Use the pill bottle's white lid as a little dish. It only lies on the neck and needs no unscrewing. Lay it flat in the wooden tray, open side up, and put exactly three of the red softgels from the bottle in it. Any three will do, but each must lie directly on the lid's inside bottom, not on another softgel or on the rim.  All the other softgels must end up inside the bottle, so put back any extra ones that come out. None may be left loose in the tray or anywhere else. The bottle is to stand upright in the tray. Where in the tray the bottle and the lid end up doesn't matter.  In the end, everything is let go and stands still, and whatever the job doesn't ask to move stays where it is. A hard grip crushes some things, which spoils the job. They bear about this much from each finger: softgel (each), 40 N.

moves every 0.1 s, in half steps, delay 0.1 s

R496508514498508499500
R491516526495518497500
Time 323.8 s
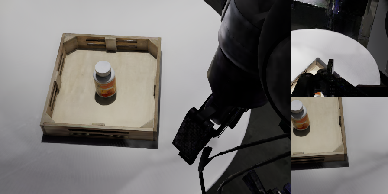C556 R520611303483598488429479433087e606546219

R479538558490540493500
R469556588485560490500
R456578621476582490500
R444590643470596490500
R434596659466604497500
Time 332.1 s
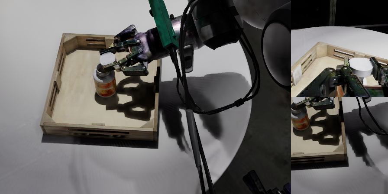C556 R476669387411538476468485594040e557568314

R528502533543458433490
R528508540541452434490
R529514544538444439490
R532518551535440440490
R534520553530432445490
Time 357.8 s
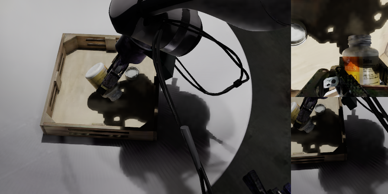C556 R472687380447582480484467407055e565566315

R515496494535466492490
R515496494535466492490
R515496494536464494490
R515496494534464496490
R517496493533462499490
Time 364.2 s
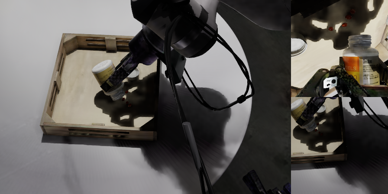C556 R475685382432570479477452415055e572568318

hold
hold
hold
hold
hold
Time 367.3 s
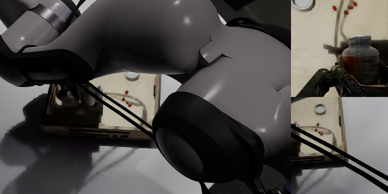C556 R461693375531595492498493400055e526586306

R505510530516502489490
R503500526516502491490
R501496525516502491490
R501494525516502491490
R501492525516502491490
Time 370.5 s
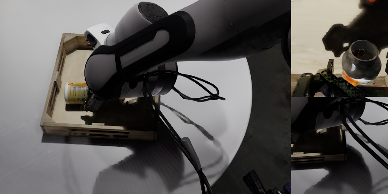C556 R460696380450586502496500400087e561572319

R501494498
R501496498
R501498498
hold
hold
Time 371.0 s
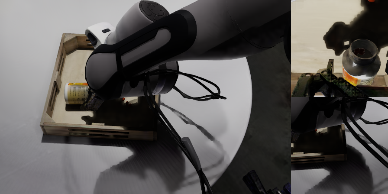C556 R460695380450586502496500400087e561572318

hold
hold
R500502500498500501460
R500502500498500501460
R500502500498500501460
R500502500500500500460
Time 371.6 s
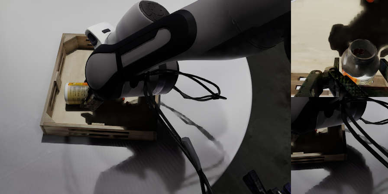C556 R460695379450586502496500400055e561572318

R501502502500500500460
R501502502500500500460
R501492502500500500460
R501484502
R501466502498504499490
R501448502495508497490
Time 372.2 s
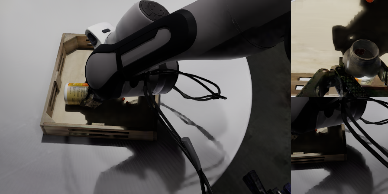C556 R460695379450587502496500400055e561570317

R501436502483526490490
R498430501473544485490
R499440502460572476490
R493450506451592468490
R488460508449610467490
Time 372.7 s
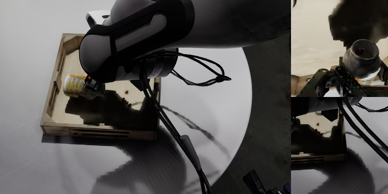C556 R462686378459591497466481408055e557564311

R482468511447620470490
R484478515449626475490
R487486518449628482490
R491494519449628490490
R492498521449628496490
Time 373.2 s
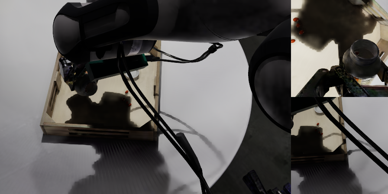C556 R461680377467594490408466480055e547561303

R491502519446624507490
R490502517444620514490
R490504515440612522490
R495508512435608527490
R499512511430598533490
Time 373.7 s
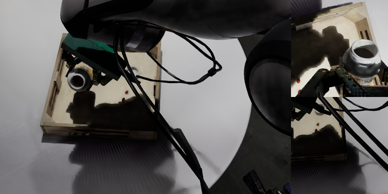C556 R458678378448584486424462553055e549561304

R499512511428592538490
R499514511426582538490
R498516509422572539490
R496524507431556535490
R494532508440544530490
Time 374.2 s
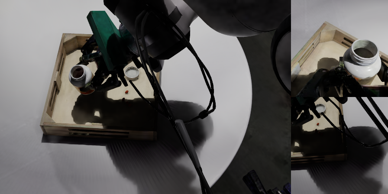C556 R459678379419557487475486596055e556564310

R492544507458528519490
R488550503472516510490
R487548504483508505490
R486540508490506501490
R485530513494504502490
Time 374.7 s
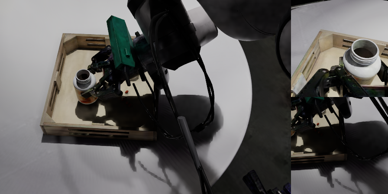C556 R459684377415550486483498599055e559568315

R486524517496504501490
R489522518
R489520518
R490520517
R490520517
R490520517
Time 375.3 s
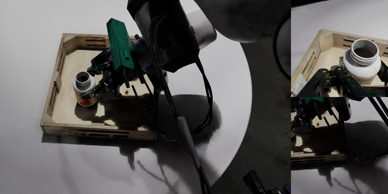C556 R459684378414550486484499599055e559569316

R490518515
R493516512
R496510507
R499502504
R502496499
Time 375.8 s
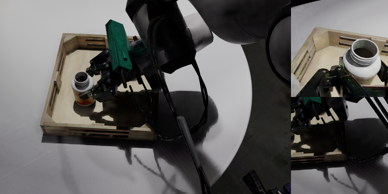C556 R457687380414549487485500599055e558572318

R503496497
R505496494
R505496494
R505496494
R505496494
R505496494
R505496494
R505496494
R505496494
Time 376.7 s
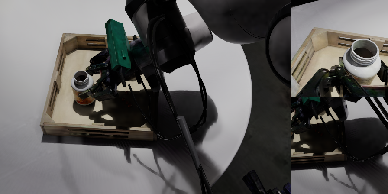C556 R457687380414549487485500599055e558572318

R505498494
R504500493
R504502493
R504502493
R503502497
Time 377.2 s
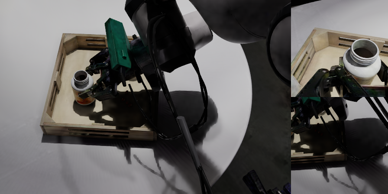C556 R458687379414549487485500599055e558572317

hold
hold
hold
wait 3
R500500500500500500533
R500500500500500500533
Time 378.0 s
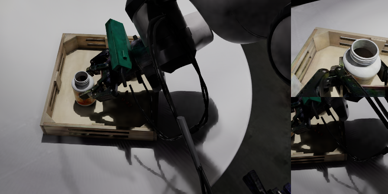C556 R458687379414549487485500599059e559571317

R500500500500500500533
R500500500500500500525
R502490499501500496513
R502480501504498491500
R506454500507496481500
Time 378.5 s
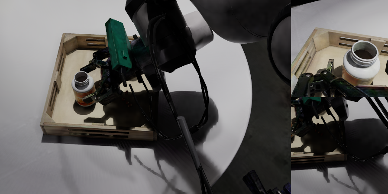C556 R458685380415551487484499599087e558568315

R510432499511496472500
R523418500515492460460
R535410498521490450460
R559428504524488439460
R579448508527486434460
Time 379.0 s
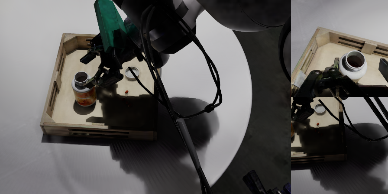C556 R465671382434574488475494597050e556559305

R604478515527482428468
R619502522526480424475
R617528522522480427488
R606542519517478430500
R579570512512480442500
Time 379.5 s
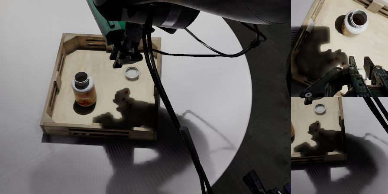C556 R488671386477597497460493591022e552553296

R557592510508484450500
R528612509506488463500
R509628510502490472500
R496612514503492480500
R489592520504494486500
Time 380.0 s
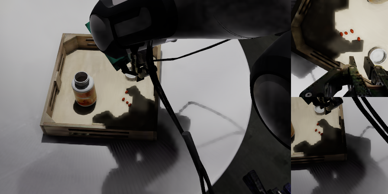C556 R495687385497600498453500588022e546557297

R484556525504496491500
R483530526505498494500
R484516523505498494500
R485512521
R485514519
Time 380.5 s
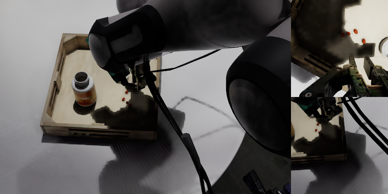C556 R495691386499600499452501588022e543561299

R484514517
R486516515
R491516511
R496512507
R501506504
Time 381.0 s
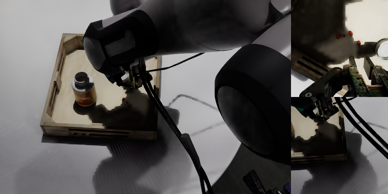C556 R493693387501600500451500587022e541562300

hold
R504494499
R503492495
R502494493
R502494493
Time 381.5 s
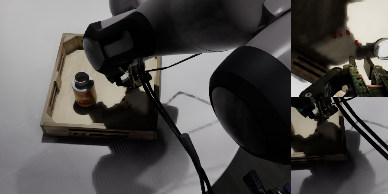C556 R493694388501600500452500587022e540563301

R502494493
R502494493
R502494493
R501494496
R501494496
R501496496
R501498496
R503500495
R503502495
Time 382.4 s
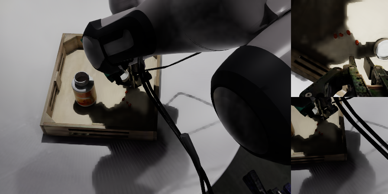C556 R493693388501600500452500587022e540563300

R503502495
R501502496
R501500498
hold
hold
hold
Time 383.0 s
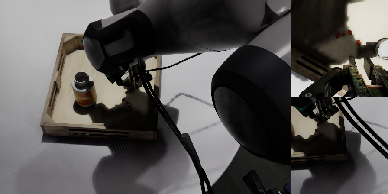C556 R494693388501600500452501588022e541563300

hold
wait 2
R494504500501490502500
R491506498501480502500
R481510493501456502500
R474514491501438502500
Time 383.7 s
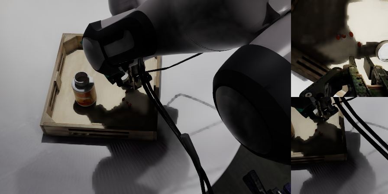C556 R492693386501600500442501581022e541563300

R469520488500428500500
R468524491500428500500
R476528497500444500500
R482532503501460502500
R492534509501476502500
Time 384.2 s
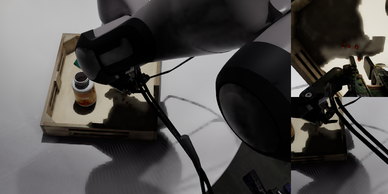C556 R487694383500600499417501556022e541563301

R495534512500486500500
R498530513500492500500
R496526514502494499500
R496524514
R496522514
